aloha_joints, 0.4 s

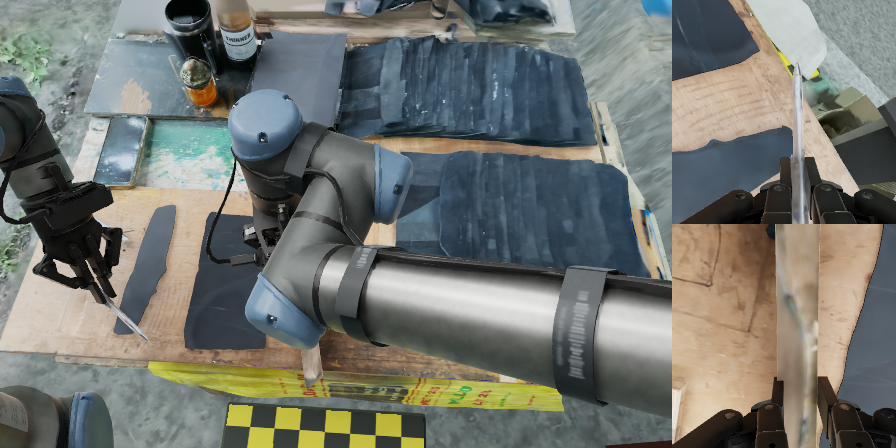R joints -20 -125 -87 -60 92 -124, 352 110 50, -3 -1 -100, -22 98 0, 24. L joints -73 -98 -127 -88 84 134, 267 394 55, -61 -30 -73, -75 50 42, 11. Camera 53 14 736, 45 4 -89, 5 -100 -2
[-1.266, -1.705, -2.216, -1.538, 1.468, 2.346, 0.12, -0.356, -2.175, -1.516, -1.046, 1.602, -2.163, 0.28]

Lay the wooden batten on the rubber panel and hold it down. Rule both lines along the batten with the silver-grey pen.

[-1.279, -1.748, -2.173, -1.524, 1.515, 2.572, 0.00, -0.371, -2.152, -1.549, -1.038, 1.597, -2.215, 0.00]
